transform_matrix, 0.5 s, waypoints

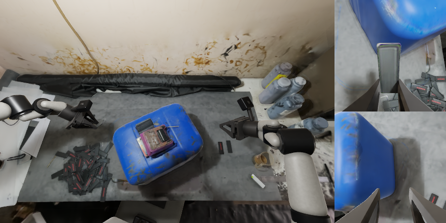R 506 -219 257, 20 63 -75, 64 -67 -38, 37. L 340 301 220, 3 -67 -74, -92 -30 24, 21. Base. Camera 234 -67 822, 40 14 -90, 33 -94 0
right matrix: 0.741 0.640 0.201 0.506 0.404 -0.666 0.627 -0.219 0.536 -0.384 -0.752 0.257; gripper: 0.037
left matrix: 0.380 -0.924 0.027 0.340 -0.678 -0.299 -0.672 0.301 0.629 0.237 -0.740 0.220; gripper: 0.021
base: 0.000 0.000 0.000

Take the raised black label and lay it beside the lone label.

right matrix: 0.459 0.864 0.207 0.493 0.286 -0.364 0.886 -0.113 0.841 -0.348 -0.414 0.333; gripper: 0.042
left matrix: 0.251 -0.968 0.022 0.406 -0.429 -0.131 -0.894 0.221 0.868 0.215 -0.448 0.289; gripper: 0.011
base: 0.000 0.000 -0.001
